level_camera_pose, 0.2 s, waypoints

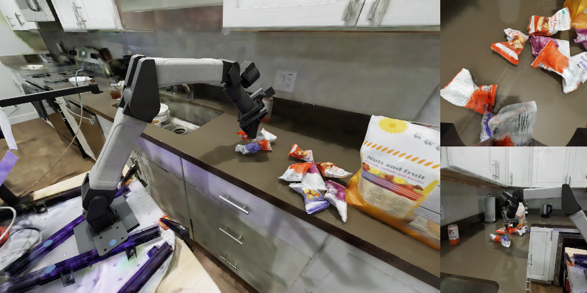R 121 310 536, 63 77 -7, -7 -3 -100, 43. Camera 418, 0 57 82, 100 -1 0
R530577384563577493493497400043

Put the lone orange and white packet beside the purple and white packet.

R528578395562578507512499401033
